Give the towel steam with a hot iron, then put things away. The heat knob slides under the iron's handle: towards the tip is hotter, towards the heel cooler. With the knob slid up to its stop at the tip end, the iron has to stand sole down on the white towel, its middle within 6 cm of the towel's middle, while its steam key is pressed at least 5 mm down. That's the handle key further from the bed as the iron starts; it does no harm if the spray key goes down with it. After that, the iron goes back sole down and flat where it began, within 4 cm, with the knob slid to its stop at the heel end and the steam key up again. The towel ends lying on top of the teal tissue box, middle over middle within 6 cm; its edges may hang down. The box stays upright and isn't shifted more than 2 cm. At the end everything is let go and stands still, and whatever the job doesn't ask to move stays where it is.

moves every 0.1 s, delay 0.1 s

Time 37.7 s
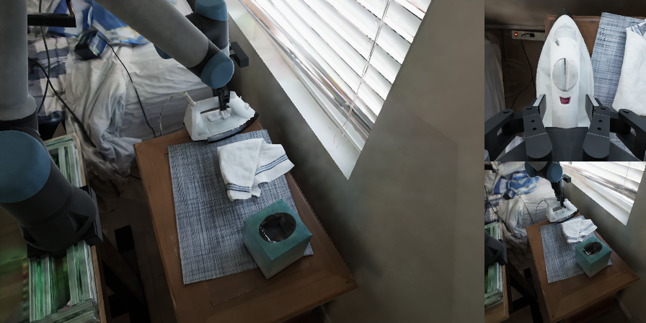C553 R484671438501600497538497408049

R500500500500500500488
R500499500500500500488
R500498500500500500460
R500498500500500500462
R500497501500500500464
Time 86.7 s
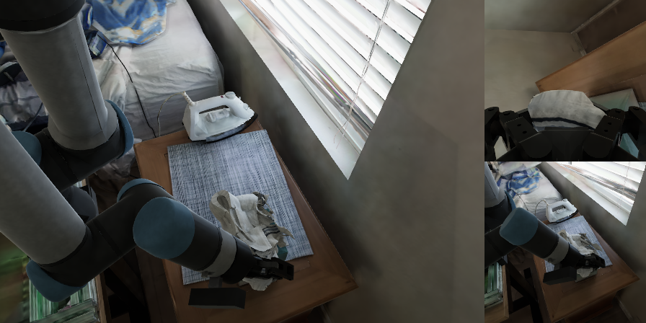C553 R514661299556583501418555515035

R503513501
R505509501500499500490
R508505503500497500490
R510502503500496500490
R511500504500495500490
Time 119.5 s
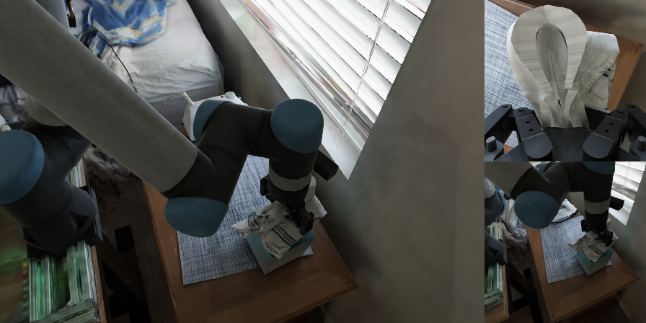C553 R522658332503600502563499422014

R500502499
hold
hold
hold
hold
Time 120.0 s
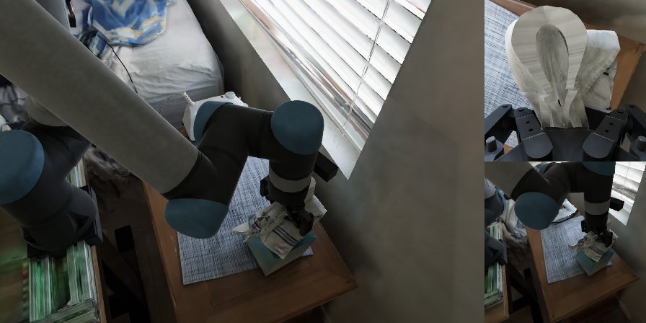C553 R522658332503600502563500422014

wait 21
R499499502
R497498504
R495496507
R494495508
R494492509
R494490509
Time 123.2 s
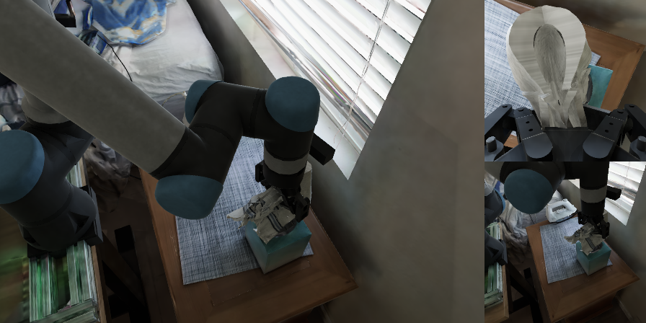C553 R519649336502600502563500422014

R501472500
R503474497
R505477494
R507481492
R507483491
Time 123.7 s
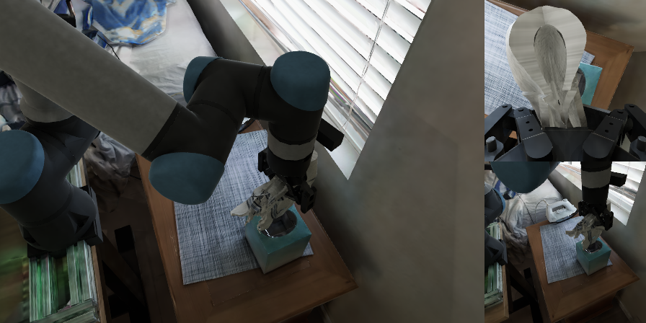C553 R521639335502600502563500422014

R505488493
R504491495
R502495498
R501496499
R500498500
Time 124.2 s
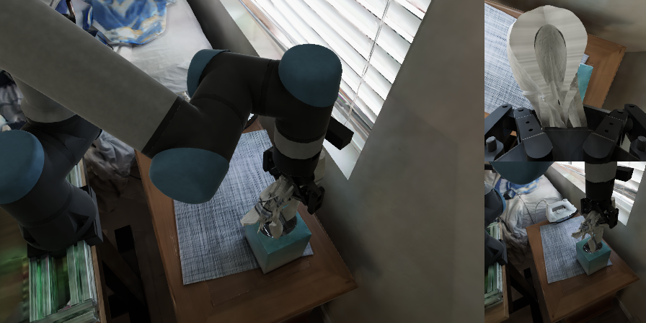C553 R522635332502600502563500422014

R500498500
R500498501
R500498501
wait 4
R499504501
R499508501
R498514502
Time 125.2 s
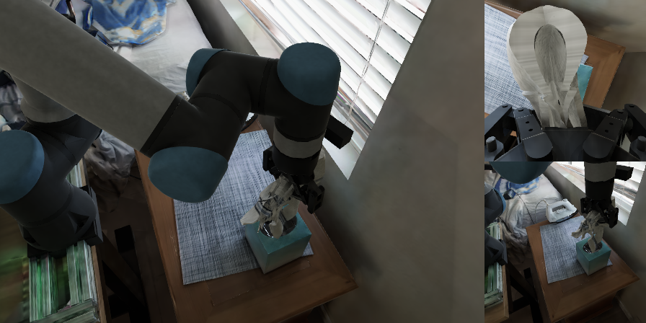C553 R522635332503600502563500422014

R498518503
R498521502
R499522501
R500522499
R501522498
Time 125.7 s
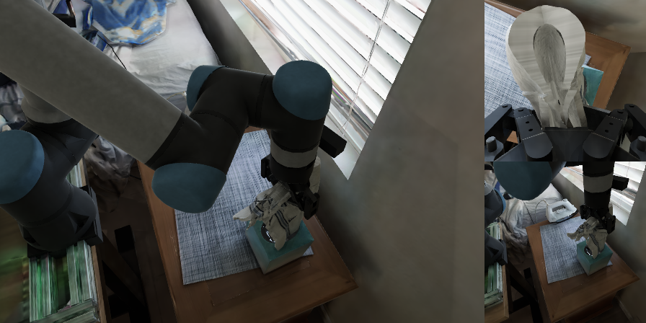C553 R522643333503600502563499422014

R502521498
R501521498
R501521498
R500520498
R500518498
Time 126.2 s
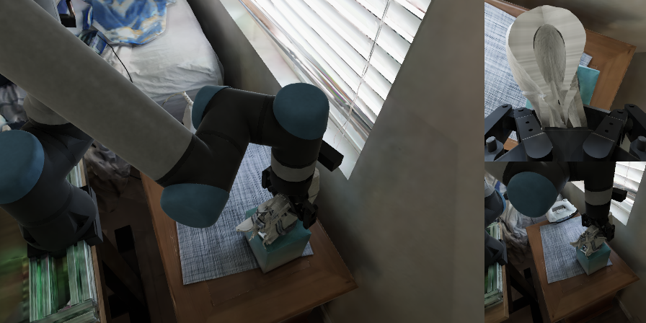C553 R523651332503600502563499422014

R499517499
R499514499
R498512499
R498510500
R497510500
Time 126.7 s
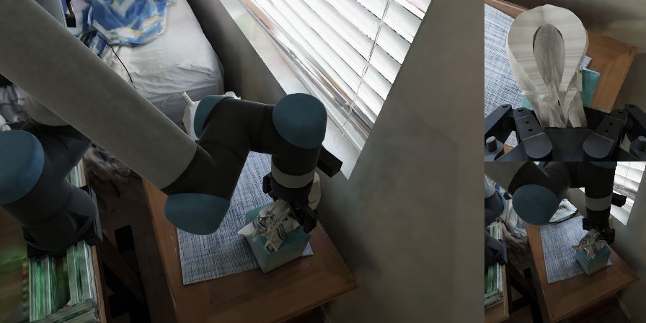C553 R524655332504600501563498422014

R496509500
R496509500
R496509500
R496511499
R500500500500500500500
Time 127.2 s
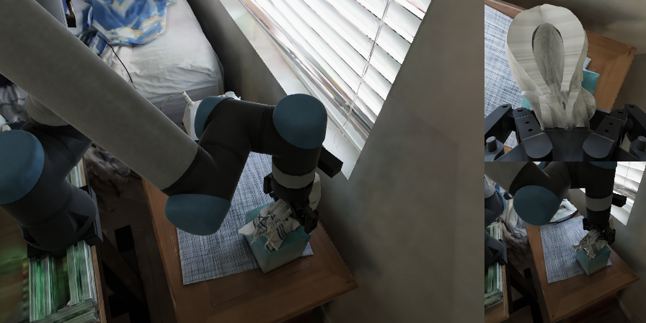C553 R525654332506600501563497422014

R500500500500500500500
R501497500
R500496500
R499502500
R499502500
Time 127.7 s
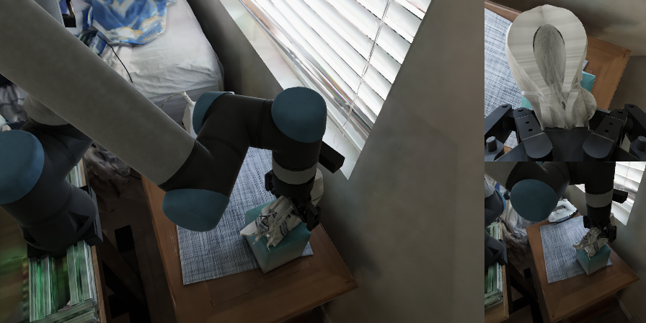C553 R525652332507600501563496422014

hold
hold
hold
hold
hold
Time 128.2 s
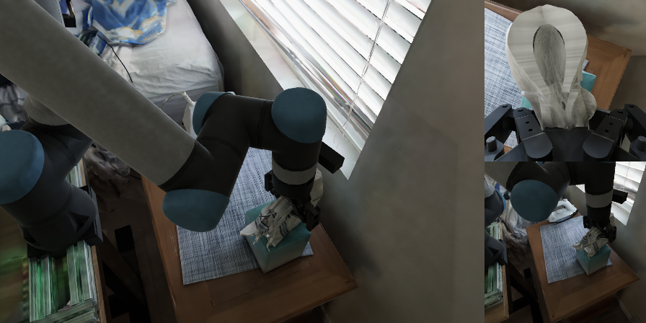C553 R525652332507600501563497422014

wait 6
R500496499500500501500
R500492499500500502500
R502488496501500503500
R503486494501500503500
R506490490
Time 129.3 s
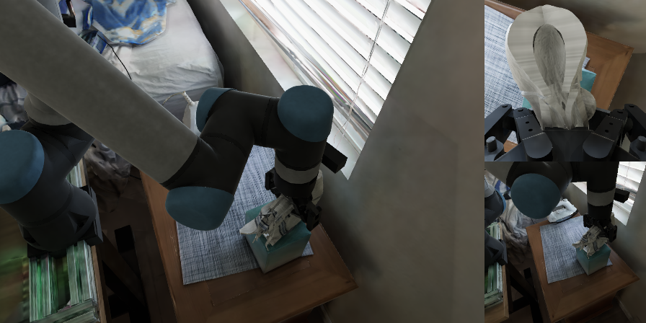C553 R525650331503600502563500422014

R508494487
R506502489
R504506492
R499509499
R497509502
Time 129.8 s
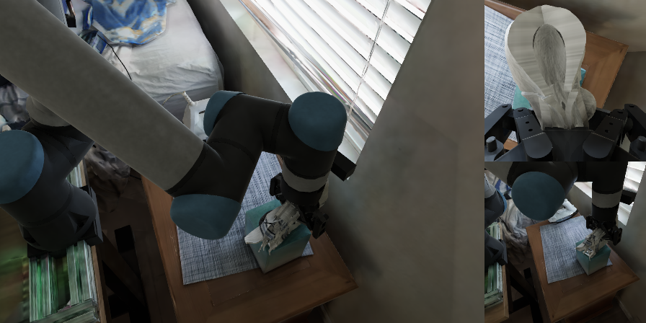C553 R527650327502600502563500422014

R494508507
R494507508
R493507509
R493508508
R493509508
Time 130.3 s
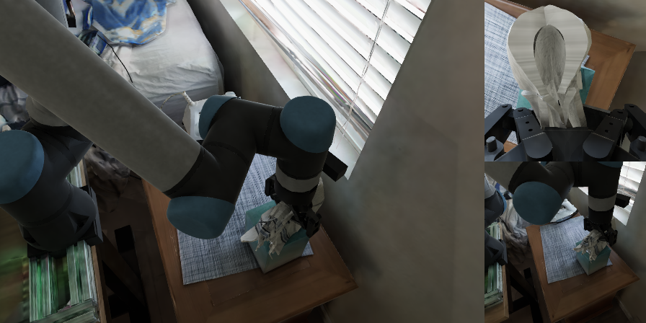C553 R524654330502600502563500422014

R493511508
R493512507
R494512506
R496508504
R496506503
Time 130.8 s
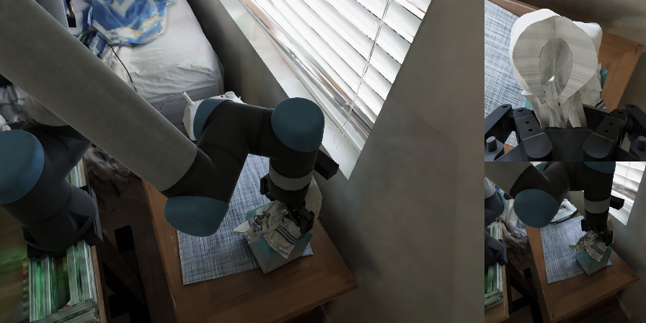C553 R522657333503600502563500422014

R497505502
R497504501
R498503501
R498502501
R498502501
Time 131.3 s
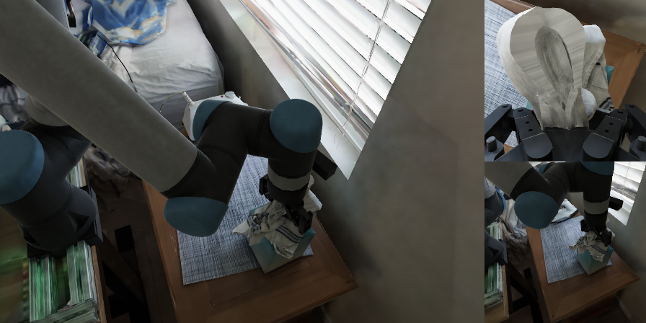C553 R522658333503600502563500422014

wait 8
R497501500
R495501500
R492501500
R491501499
R493500499
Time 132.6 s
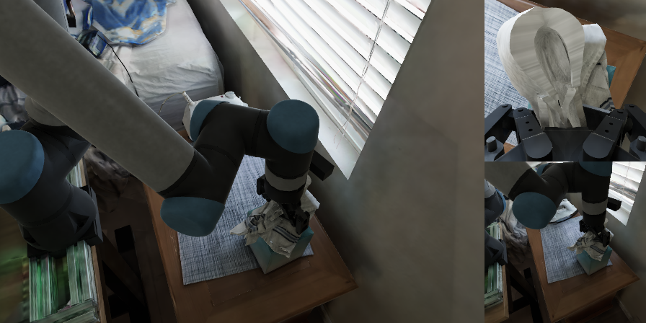C553 R520659333502600502563500422014

R496499499
R499498500
hold
hold
R500498499
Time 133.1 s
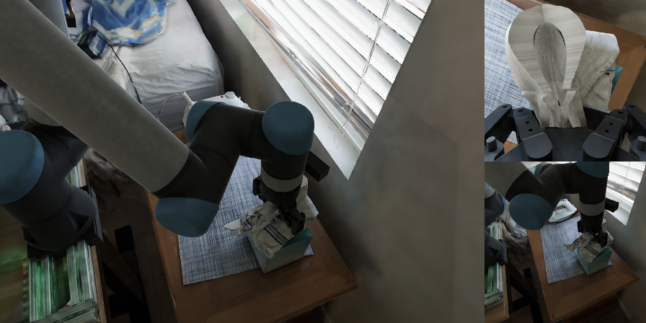C553 R518659333502600502563501422014

hold
hold
hold
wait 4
R500500501500500500506
R500500501500500500506
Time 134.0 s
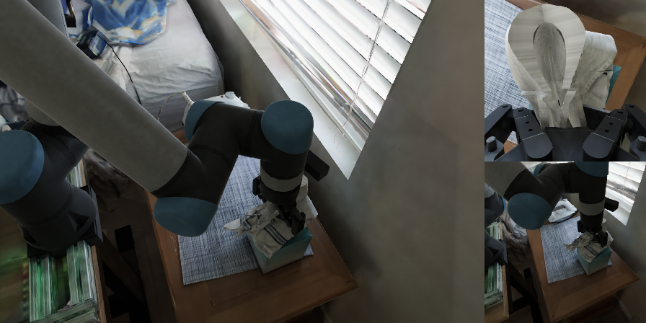C553 R518659333502600502563500422014

R500499501500500500519
R499499501500500500514
R499499502500500500526
R499499502500500500514
R499499502500500500525
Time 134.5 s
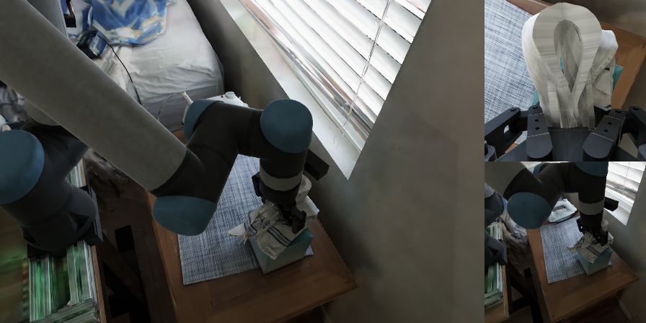C553 R518658333502600502563500422039

R499499502500500500513
R499499503500500500525
R499499503500500500513
R498500503500500501523
R498500502500500501511
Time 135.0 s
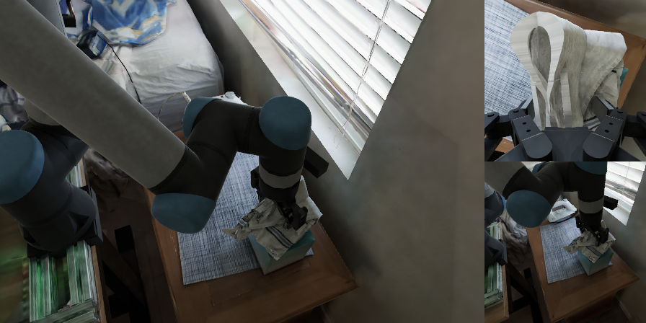C553 R518657334503600502563500422071

R499500502500500500514
hold
hold
hold
hold
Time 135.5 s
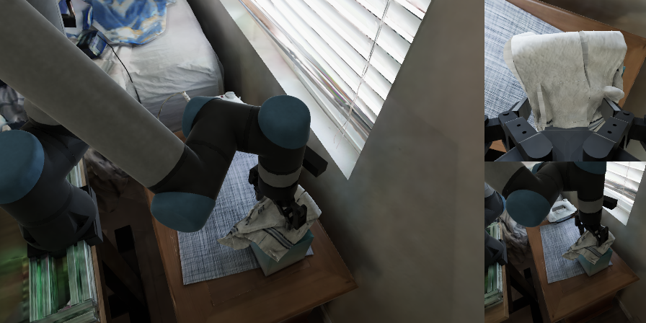C553 R518657334503600502563500422085

hold
hold
hold
hold
hold
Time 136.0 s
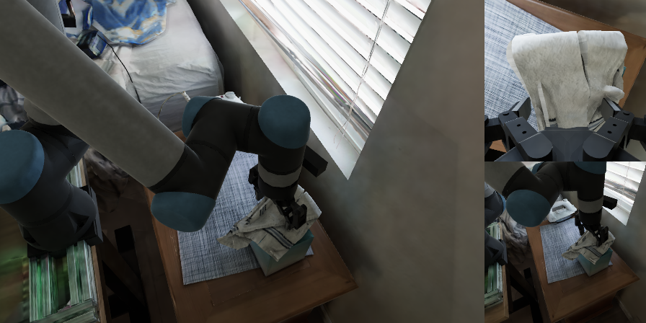C553 R518657334503600502563500422085

hold
hold
hold
hold
hold
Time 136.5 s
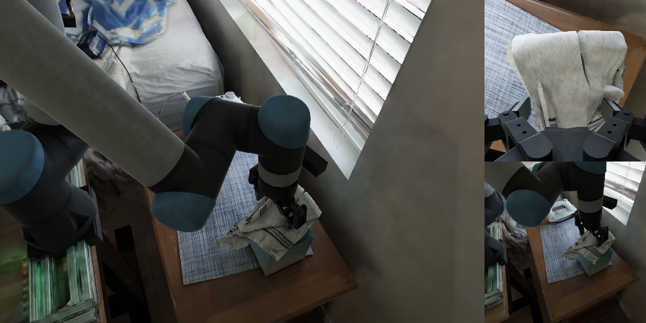C553 R518657334503600502563500422085

hold
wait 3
R499497500
R499494500
R500490500
R500488500
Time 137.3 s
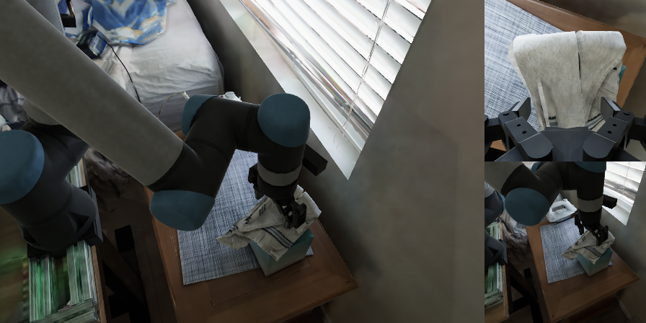C553 R517656334503600502563500422085

R501481500
R500475500
R501471500
R500472500
R501479499
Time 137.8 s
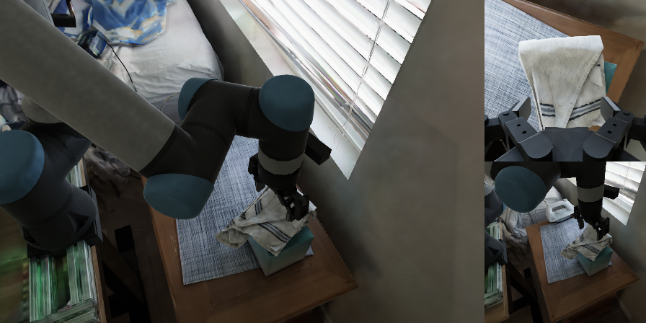C553 R517647335502600502563500422085

R501485499
R501493499
R500496500
R500498500
R500498500
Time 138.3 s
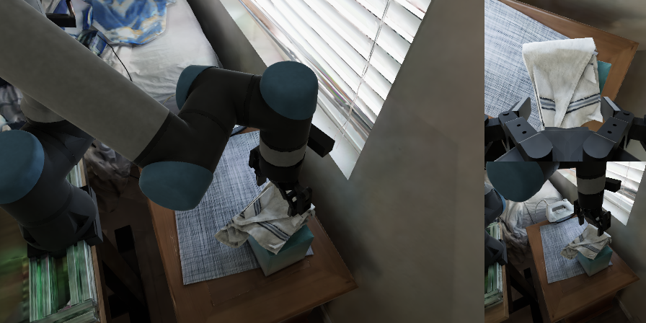C553 R517643335503600502563500422085

hold
hold
hold
hold
hold
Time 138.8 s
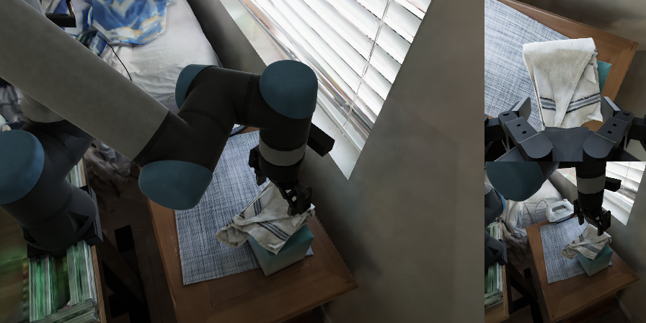C553 R517643335503600502563500422085

hold
hold
hold
hold
hold
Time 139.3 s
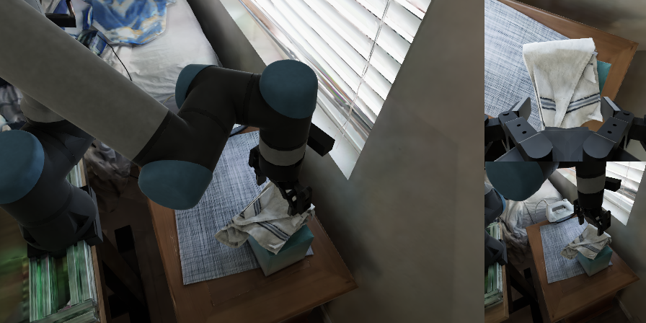C553 R517642335503600502563500422085

done
